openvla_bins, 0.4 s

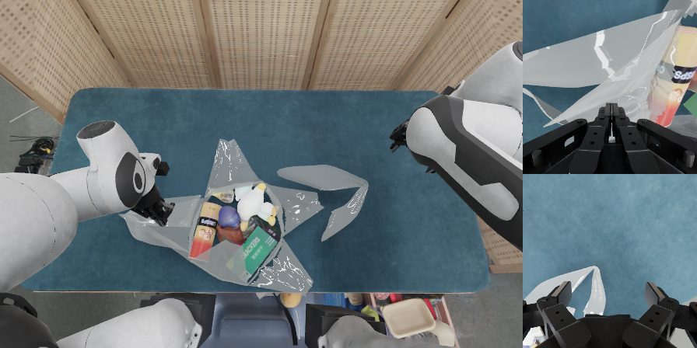R 357 -36 670, -1 36 93, 81 55 -20, 85. L -276 127 777, 11 65 75, 98 5 -18, 2. Camera 881, 1 -35 -94

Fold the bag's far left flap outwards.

128 128 128 128 128 128 255 128 128 128 128 128 127 0
